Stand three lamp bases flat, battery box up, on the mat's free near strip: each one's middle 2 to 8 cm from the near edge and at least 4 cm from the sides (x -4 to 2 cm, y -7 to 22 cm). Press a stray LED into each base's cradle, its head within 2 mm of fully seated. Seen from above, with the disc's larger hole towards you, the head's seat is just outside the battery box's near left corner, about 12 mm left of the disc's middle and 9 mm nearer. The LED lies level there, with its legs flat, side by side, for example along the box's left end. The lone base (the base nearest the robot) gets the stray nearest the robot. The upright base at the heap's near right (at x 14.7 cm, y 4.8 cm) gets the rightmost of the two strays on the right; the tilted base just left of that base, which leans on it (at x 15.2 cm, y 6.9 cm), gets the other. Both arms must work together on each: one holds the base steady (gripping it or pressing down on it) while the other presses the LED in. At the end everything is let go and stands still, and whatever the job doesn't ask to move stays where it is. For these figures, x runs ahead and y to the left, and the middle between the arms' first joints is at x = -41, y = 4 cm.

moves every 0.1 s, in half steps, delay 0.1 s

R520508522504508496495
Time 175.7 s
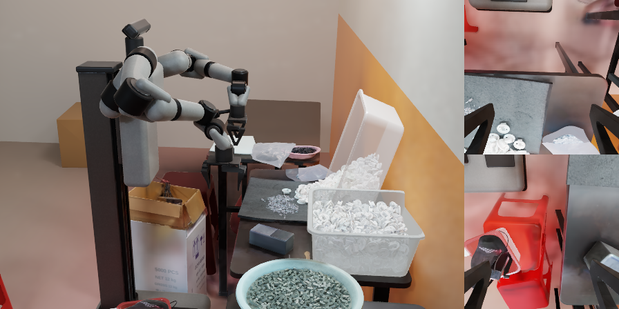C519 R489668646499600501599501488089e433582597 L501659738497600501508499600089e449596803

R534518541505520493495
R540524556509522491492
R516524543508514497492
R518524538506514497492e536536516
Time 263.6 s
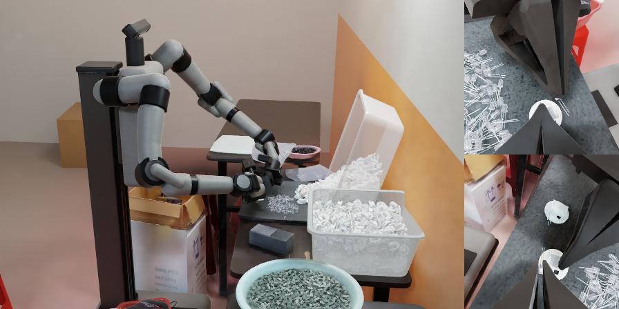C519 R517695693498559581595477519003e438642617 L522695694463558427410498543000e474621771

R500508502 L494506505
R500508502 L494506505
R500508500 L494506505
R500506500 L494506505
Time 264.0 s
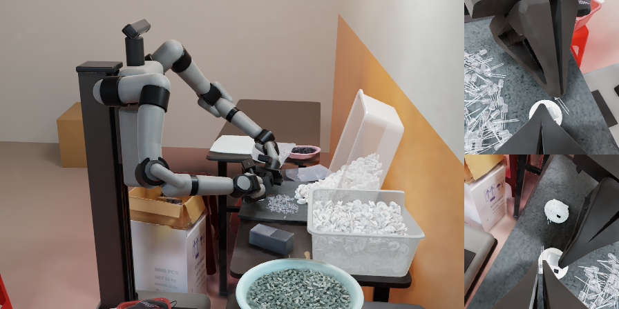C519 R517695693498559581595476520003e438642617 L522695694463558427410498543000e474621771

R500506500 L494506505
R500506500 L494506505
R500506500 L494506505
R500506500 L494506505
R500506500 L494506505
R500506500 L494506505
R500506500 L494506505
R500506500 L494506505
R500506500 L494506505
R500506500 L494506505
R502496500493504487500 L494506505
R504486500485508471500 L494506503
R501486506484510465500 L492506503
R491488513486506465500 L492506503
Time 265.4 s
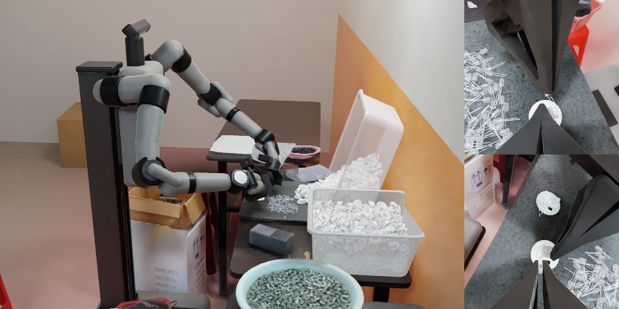C519 R519693691510565576592464518003e435641615 L522695694464558427410498543000e474621771

R484494518487506467500 L492506503
R486494516485508469500 L492506503
R488492515490504477500 L492506503
R490492515496502484500 L492506503
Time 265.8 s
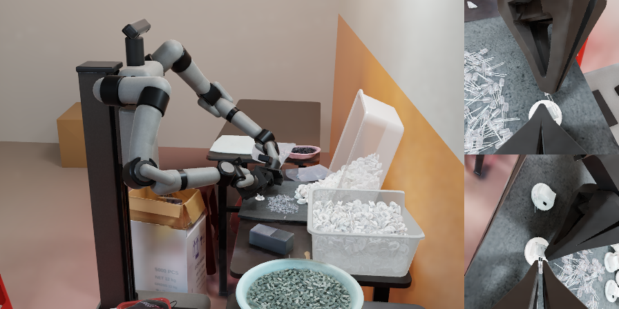C519 R519693692530569566582446518003e430640612 L522695694464558427410498543000e474621771

R493500511499502492500 L492506503
R490504515 L492506503
R492504515 L492506503
R493502515 L492506503
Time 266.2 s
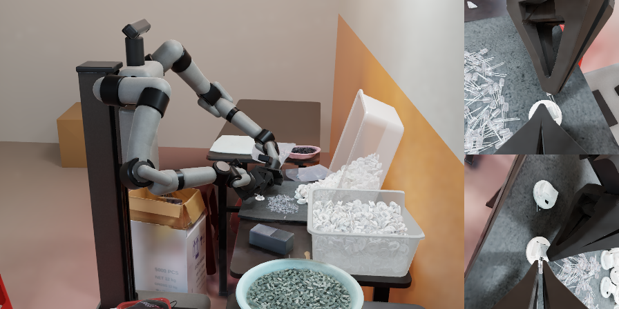C519 R518694692535569563580443519003e428641612 L522695694464558427410498543000e474621771

R493498515 L492506503
R494492517506496499500 L492506503
R492492517506496499500 L492506503
R492494517 L492506503
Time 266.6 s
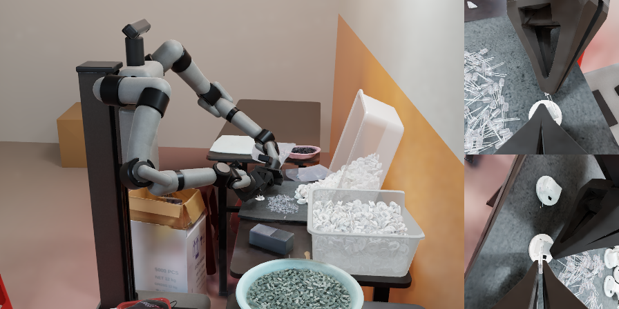C519 R518695692535569563580443519003e428641612 L522695694464558427410498543000e474621771

R495494513 L492506503
R495496509 L492506503
R496496504 L492506503
R496496504 L492506503
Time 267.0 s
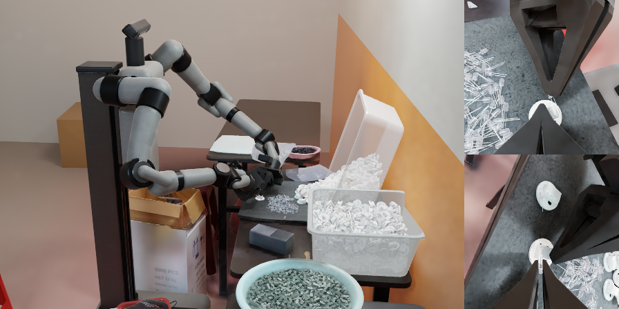C519 R518694692534569564580443519003e428641612 L522695694464558427410498543000e474621771

R496498504 L492506503
R498498504 L492506503
R498498504 L492506503
R498498504 L492506503
R498498504 L492506503
L492506503
L492506503
L492506503
L492506503
R501500506 L492504503
R499502508 L492506503
R499502508 L492506503
R500504504 L492504499
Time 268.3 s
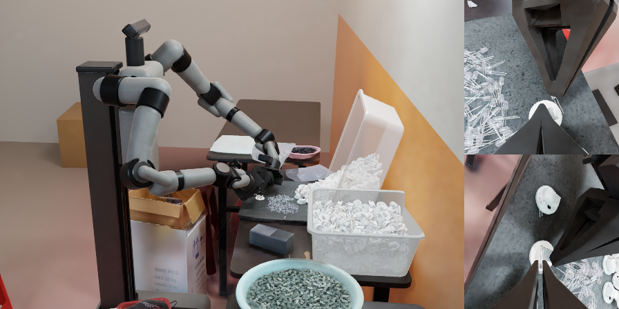C519 R518694694534568565580442519003e428641612 L522695695464558427410498543000e474621771

R500504500 L492506499
R500508496 L492506499
R507508485494504501500 L492504499
R508506483494504501500 L492506499
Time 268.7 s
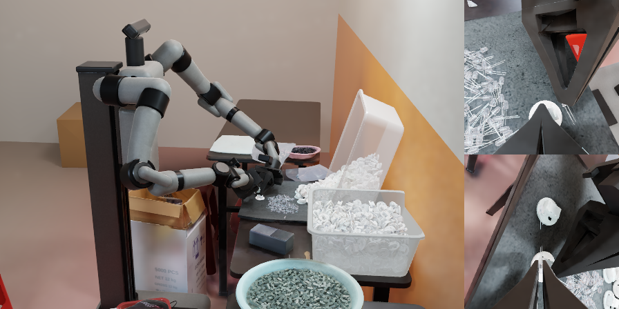C519 R516694696533567567579442518003e428642613 L522695695464558427410498543000e474621771

R507506487 L492506499
R505504491 L492506499
R503504492 L492506499
R501504492 L492506499
R503502494 L492506499
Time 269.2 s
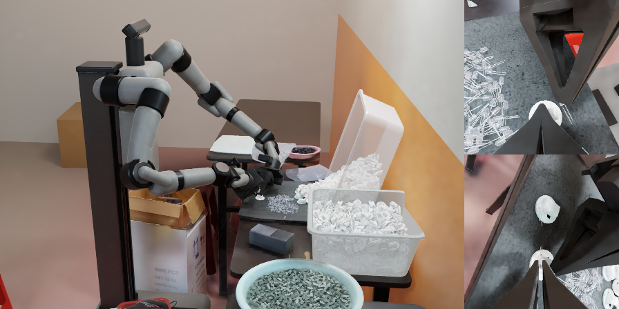C519 R517694696534567566580442518003e428642613 L522695695464558427410498543000e474621771

R502504496 L492506499
R496504500 L492506499
R496504500 L492506499
L492504499
R500506498 L492506501
R500508498 L492506499
R500510500 L492506499
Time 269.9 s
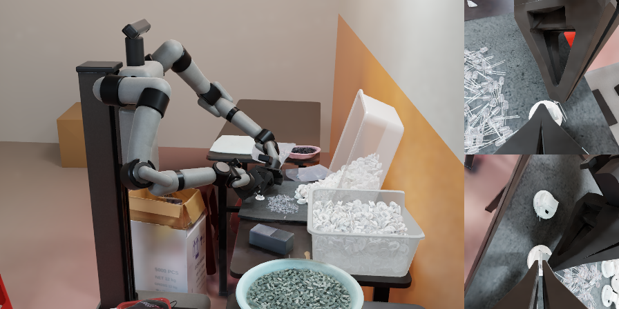C519 R518694695534568565580442518003e428642613 L522695695464558427410498543000e474621771

R500512498 L492504499
R498514498 L492506501
R498510500 L492506501
R500506500 L492506501
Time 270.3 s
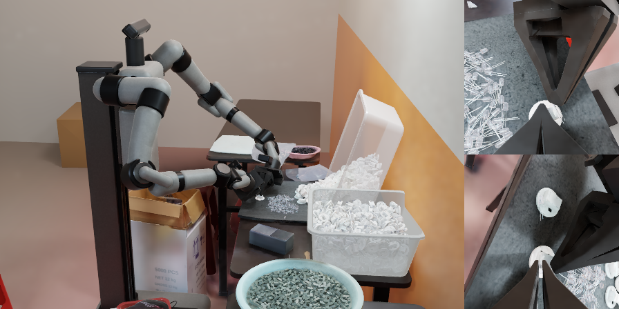C519 R518695695534568565580443519003e429642613 L522695694464558427410498543000e474621771

R498506500 L492506503
R498506498 L492506503
R498506498 L492506501
R498506500 L492506503
R498506500 L492506503
R498506500 L492504501
R498506500 L492506501
R498506500 L492506501
R498506500 L492506503
R498506498 L492506501
R498506498 L492504501
R498506500 L492506503
R498508500 L492506503
R498510498 L492506503
R498514498 L492506501
R496516498 L492506501
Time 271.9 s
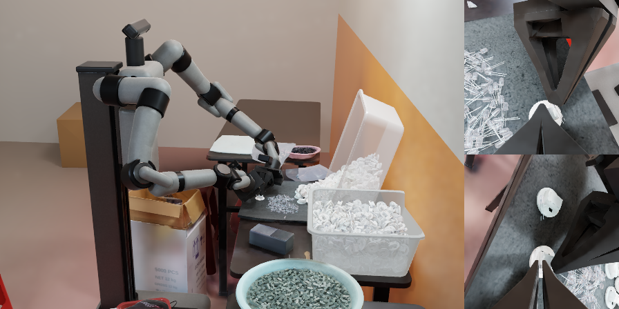C519 R518695695534568565579442519003e429642613 L522695694464558427410498543000e474621771

R496516496 L492506501
R496516496 L492506503
R496516496 L492504501
R496516496 L492506501
R496516496 L492506501
R496514496 L492506501
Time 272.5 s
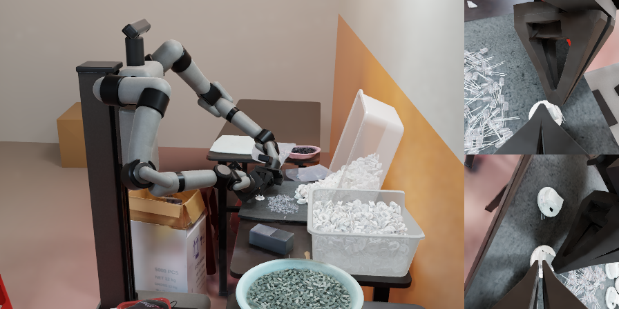C519 R518696695534567566579442519003e429642613 L522695695464558427410498543000e474621771

R496512496 L492506501
R498506500 L492506501
L492506503
L492506503
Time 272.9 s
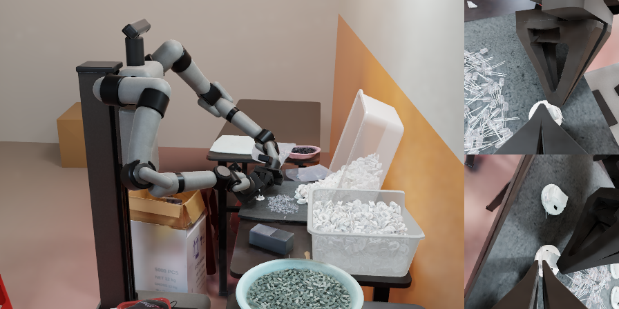C519 R518697694534568565580442518003e428643614 L522695694464558427410498543000e474621771

L492506503
L492506503
L492506503
R498504500 L492504501
R498506498 L492506503
R498506498 L492506503
R498506498 L492504501
R498506498 L492506503
R498504498 L492506503
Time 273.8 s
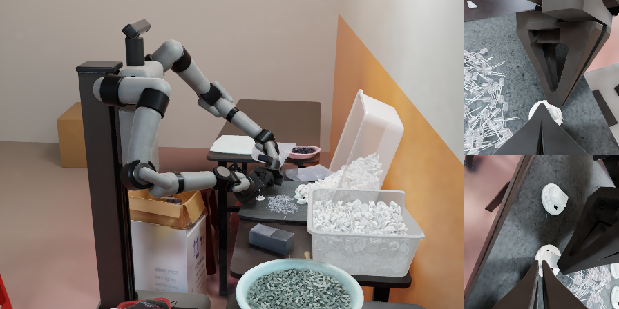C519 R518698694535567565579442518003e428643614 L522695694464558427410498543000e474621771

R498504498 L492506503
R498504498 L492506503
R498504498 L492506501
R498504498 L492506503
R498504498 L492506503
R498504498 L492504501
R498504498 L492506503
R498504498 L492506501
R498504500 L492506503
R500500500 L492506503
R502496500 L492506501
R500496496500500500514 L492506501
R497494492500500500508 L492506503
R495484486 L494500501
R492478481 L496496496
R497470488 L497492494
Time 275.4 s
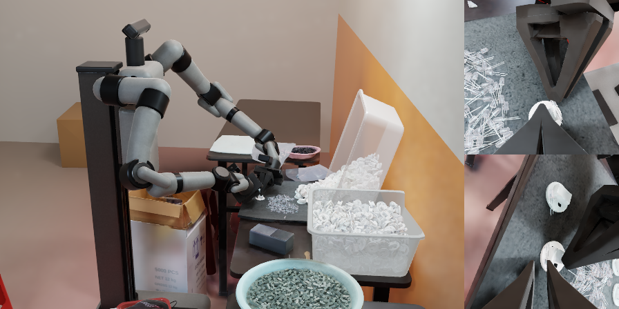C519 R516698693534568565580442518011e427642612 L522695694464558427410498543000e474621771

R504462498 L501488494
R506458497498502502500 L501476494
R507460485495506507500 L501466494
R507468485494504505500 L504464496
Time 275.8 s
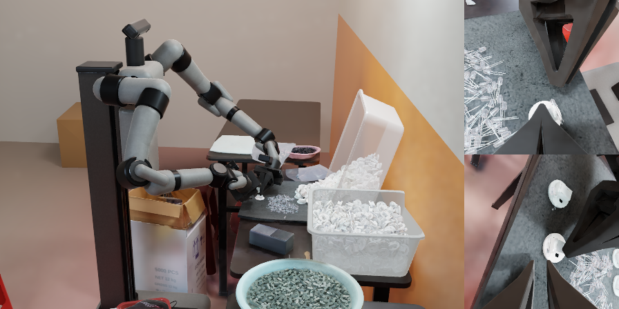C519 R514695690533571563582446518011e426639610 L521695695463559428410495543000e474620772

R510464485494504503500 L518468496504488496524
R508462483492508505500 L530470499512476495524
R512462483493508507500 L536474502514470495515
R514466484493508507500 L541474506513466493500
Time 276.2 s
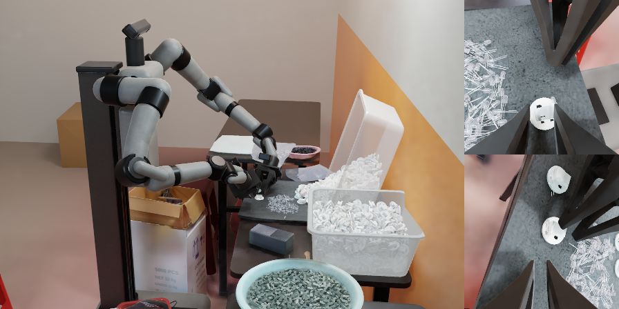C519 R514692686532576556586452516011e426636607 L523694696470564430406492532022e473616775

R518470482493508507500e523474488 L539476504511464493500
R519470486492508505500e525474489 L536478502509464493500
R523474486490508505500 L536478502507462493500
R525480485491508507500 L536476500505462493500
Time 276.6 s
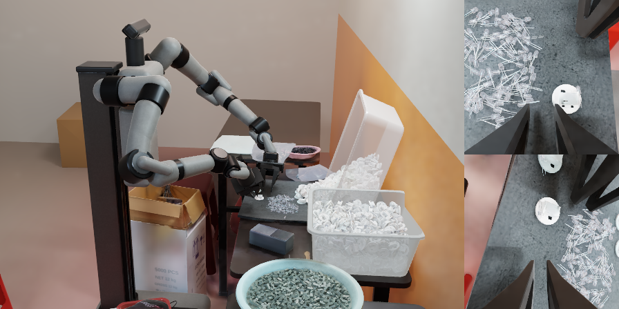C519 R517691681530582548591459512011e429633606 L530693699492573432400493505022e472611779

R527480489493508507500 L534478500503462494500
R531480489492510505500 L534478502501462492500
R531482491490510505500 L532480503497462492500
R529484491490508505500 L532482501495460492500e487518509
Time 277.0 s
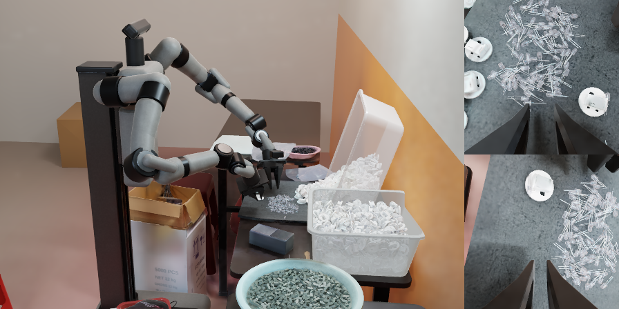C519 R520691676528588539594467507011e433632606 L536692702514576436403498477022e470610781

R531482491492508505500e535486506 L534482502493460493500e487524507
R531480489490510505500e535486508 L536480500491460491500
R531478491490510503500 L534482502489460491500
R532480495492510503500 L534480500487462489500
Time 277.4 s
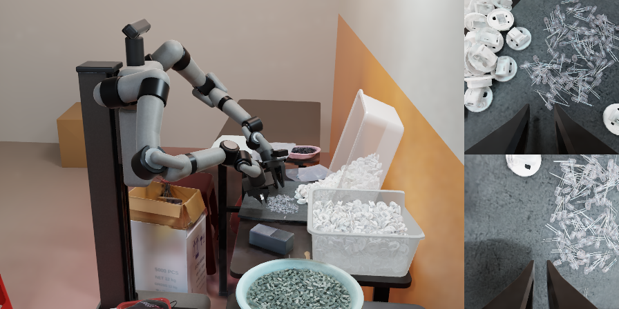C519 R524692671525592530596474502011e438631608 L541692704535573442413502450022e468615783

R529484491492510505500 L534478502483462488500
R531482491490510503500 L536478502481462488500
R533480492490510501500 L536480502481464488500
R532480495492510503500 L536478500478466486500
